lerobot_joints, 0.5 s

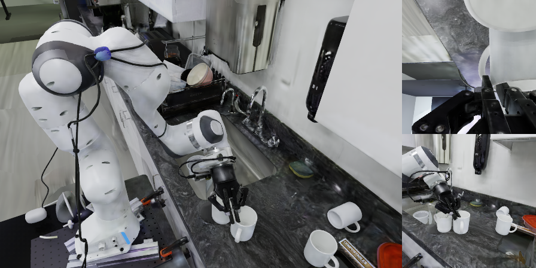R joints -2 -13 -10 -157 -69 120 136, 324 -242 268, -13 -78 -61, 99 -16 -1, 9. Camera 17 -608 949, 36 71 -61, 89 -45 1
{"j1.pos": -2.1, "j2.pos": -13.1, "j3.pos": -10.0, "j4.pos": -157.4, "j5.pos": -69.2, "j6.pos": 119.6, "j7.pos": 136.2, "grip.pos": 10}

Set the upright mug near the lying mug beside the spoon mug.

{"j1.pos": -2.1, "j2.pos": -9.5, "j3.pos": -10.0, "j4.pos": -159.1, "j5.pos": -70.4, "j6.pos": 121.4, "j7.pos": 142.8, "grip.pos": 0}
